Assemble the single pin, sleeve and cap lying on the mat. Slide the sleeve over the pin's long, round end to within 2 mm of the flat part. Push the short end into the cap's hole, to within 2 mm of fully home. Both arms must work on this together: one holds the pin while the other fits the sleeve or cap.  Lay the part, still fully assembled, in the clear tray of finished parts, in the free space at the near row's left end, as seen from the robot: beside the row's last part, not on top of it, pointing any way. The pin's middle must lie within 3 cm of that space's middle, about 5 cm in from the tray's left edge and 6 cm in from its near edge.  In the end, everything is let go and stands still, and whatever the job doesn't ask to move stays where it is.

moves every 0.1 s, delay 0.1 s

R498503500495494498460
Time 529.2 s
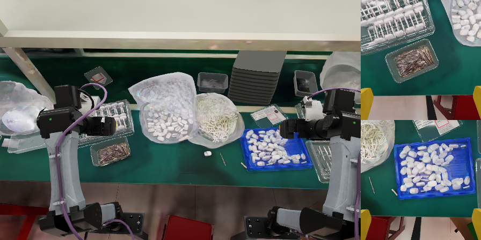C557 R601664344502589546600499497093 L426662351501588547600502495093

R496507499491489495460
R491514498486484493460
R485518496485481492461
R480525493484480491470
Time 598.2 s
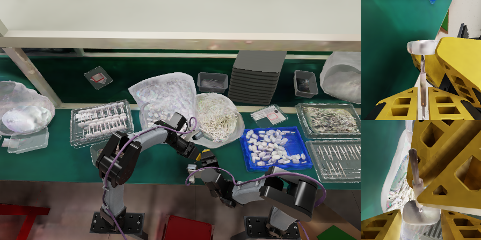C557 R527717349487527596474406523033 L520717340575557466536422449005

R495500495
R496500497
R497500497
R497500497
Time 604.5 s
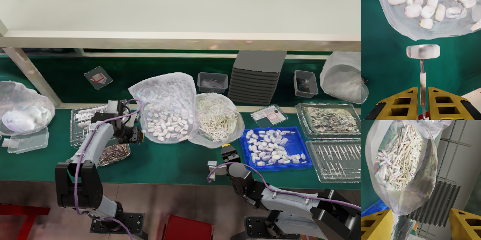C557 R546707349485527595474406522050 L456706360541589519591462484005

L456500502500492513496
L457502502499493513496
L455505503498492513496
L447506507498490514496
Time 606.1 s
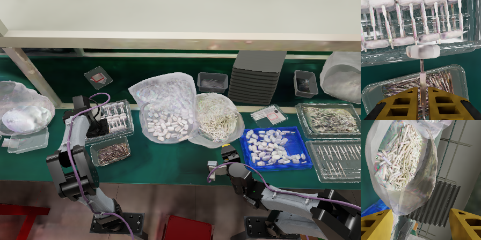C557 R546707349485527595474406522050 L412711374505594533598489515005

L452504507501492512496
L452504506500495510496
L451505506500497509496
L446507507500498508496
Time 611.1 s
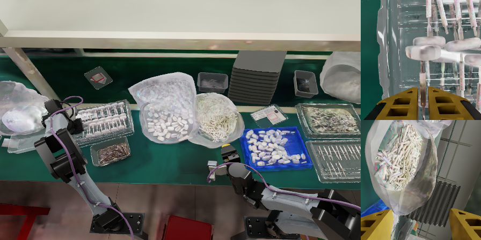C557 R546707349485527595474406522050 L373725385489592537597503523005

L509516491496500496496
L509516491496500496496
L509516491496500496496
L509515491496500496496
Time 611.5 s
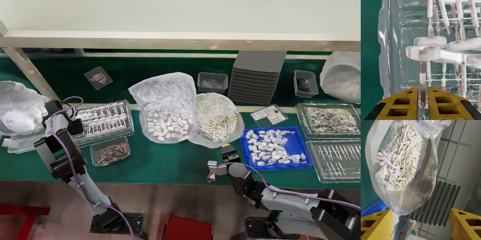C557 R546707349485527595474406522050 L373725385488592537597503523005

L510515491495500496496
L511514491495500496496
L512514491495501495496
L512514491495501495496
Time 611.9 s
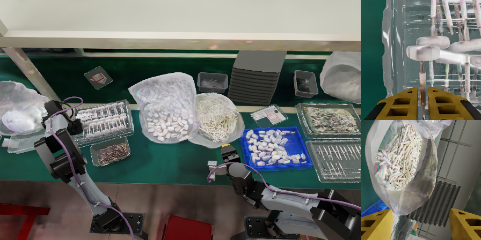C557 R546707349485527595474406522050 L372725385487592537597504524005

L500500500500500500496
hold
hold
hold
L502501500
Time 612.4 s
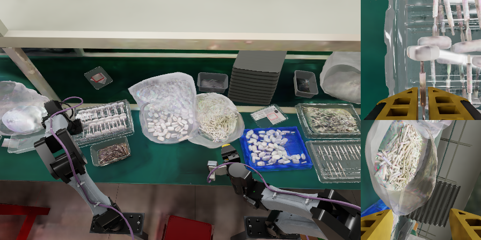C557 R546707349485527595474406522050 L372725385486592537597505524005

L502501500
L502501500
L505500498498501496496
L507500495495501493496
L510500494495501493496
L513500494496501493496
L513501494497501494496
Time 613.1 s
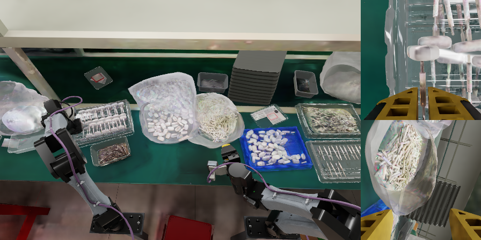C557 R546707349485527595474406522050 L372725385487592536597504524005

L512501495498501495496
L512502494498501495496
L512502494498501495496
L513502494498501495496
L513503494498501495496
L513503493497501495496
L512502494498501495496
L511502494498501495496
L510502495498501496496
L507502495498501498496
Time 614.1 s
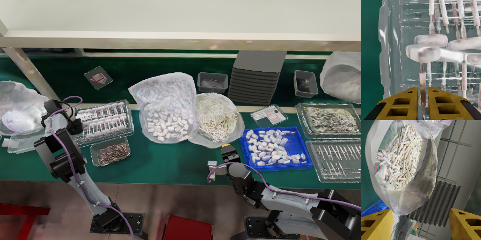C557 R546707349485527595474406522050 L374725384490593536597501523005

L503502496
L498499499
L491492505502499503496
L490492505503499503496
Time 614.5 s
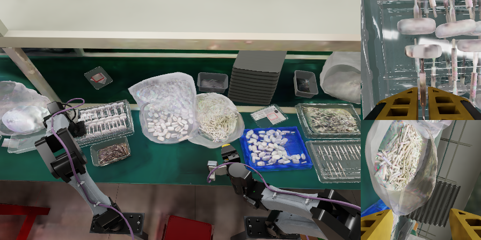C557 R546707349485527595474406522050 L377728382495595532598498522005

L490492505503499503496
L491492506503499503496
L493492506502499503496
L493493505502499503496
L494494505502499503496
L495496503
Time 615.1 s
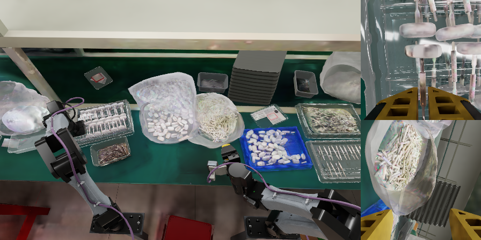C557 R546707349485527595474406522050 L377727383494594533598498522005

L496497502
L497497502
L497498502
L497498502
L498498502
L498498502
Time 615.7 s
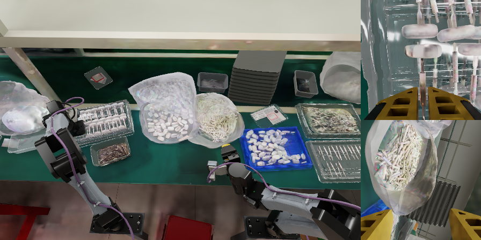C557 R546707349485527595474406522050 L377727383494594533597499522005

L498498502
L499498502
hold
hold
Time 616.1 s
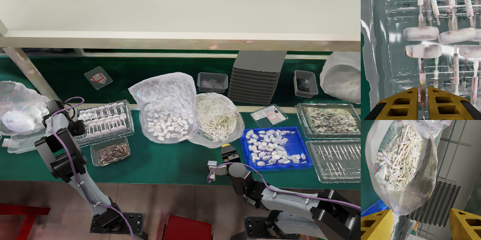C557 R546707349485527595474406522050 L376726383493594533597499522005

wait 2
L500501500
L500502500
L500503501
L499505500
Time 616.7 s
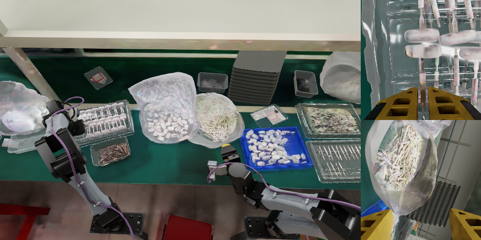C557 R546707349485527595474406522050 L376726384492594534597500522005

L499505501
L500506502
L500506502
L500506501
L500506501
L500507500
L500507501
L500507501
L500507500
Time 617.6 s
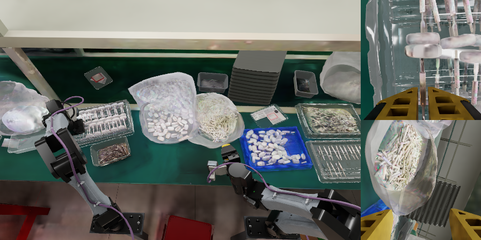C557 R546707349485527595474406522050 L375726384492593535597500522005

L501508499
L501507498
L501504499
hold
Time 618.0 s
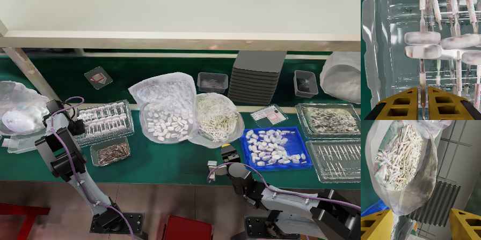C557 R546707349485527595474406522050 L375727384492594534597500522005

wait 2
L501501499499500499514
L500501499499500499508
L501501499500500500505
hold
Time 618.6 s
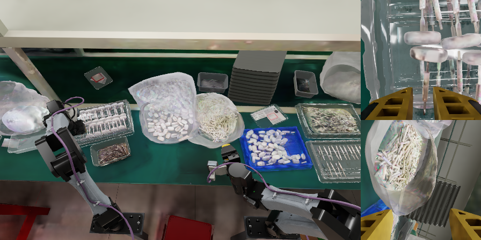C557 R546707349485527595474406522050 L375728384493594534597500522014

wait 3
L500493499
L501487499
L502472495
L503457492
L505445483
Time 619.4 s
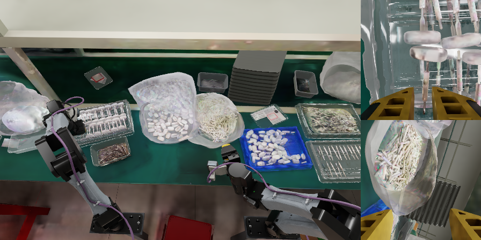C557 R546707349485527595474406522050 L375727384493594533597499522013

L508437476
L507448477
L504465483
L503481489
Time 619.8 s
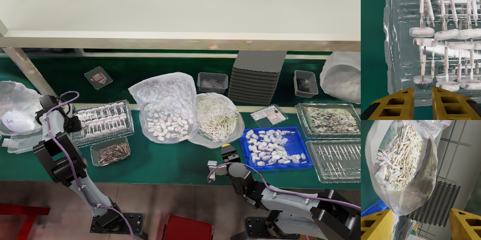C557 R546707349485527595474406522050 L376714381491593535597500523013

L503490491498502499500
L502490492
L502489493
L501489495
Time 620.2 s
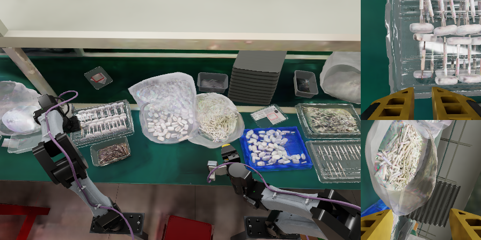C557 R546707349485527595474406522050 L377713379492594533597500523013

L501489497
L500490499
L500492501
L500496501
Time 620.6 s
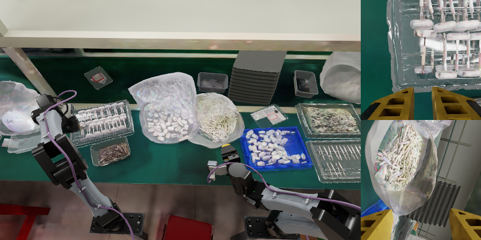C557 R546707349485527595474406522050 L377711378492594533598500522013

hold
L501502501
L501502501
L501502501
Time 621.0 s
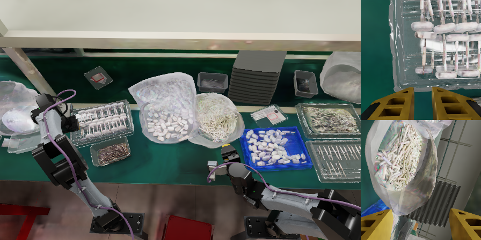C557 R546707349485527595474406522050 L377710378492594534598500522013

L501502501
L501502501
L501502501
hold
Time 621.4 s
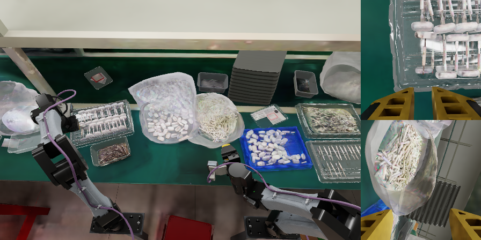C557 R546707349485527595474406522050 L377710378492594534598500522013

hold
hold
hold
hold
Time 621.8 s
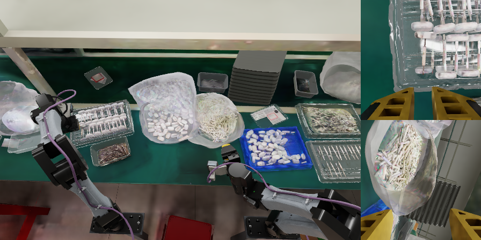C557 R546707349485527595474406522050 L377710378492594534598500522013

hold
hold
hold
hold
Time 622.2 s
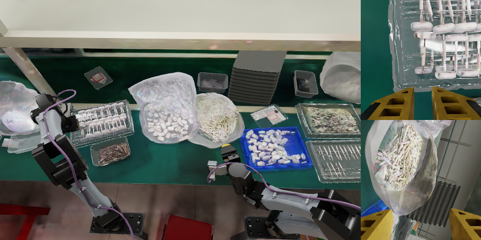C557 R546707349485527595474406522050 L377710378492594534598500522013

done
